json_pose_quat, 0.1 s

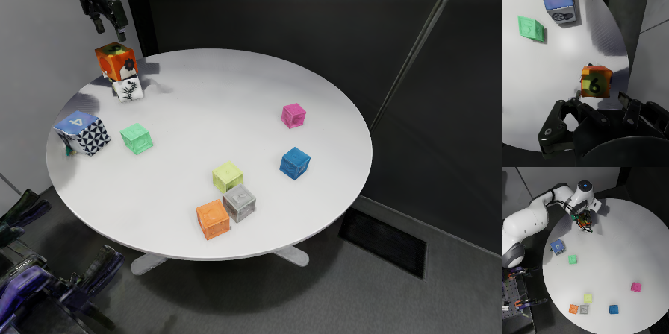R 716 293 186, 2 0 -100, 2 100 0, 87. Camera 242 -422 497, 61 29 -74, 49 -87 7
{"arm": {"position": [0.716, 0.293, 0.186], "rotation": [0.008, 0.009, 1.000, 0.002], "gripper": 0.087}}

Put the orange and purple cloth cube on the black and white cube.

{"arm": {"position": [0.705, 0.290, 0.208], "rotation": [-0.006, 0.010, 1.000, -0.001], "gripper": 0.088}}
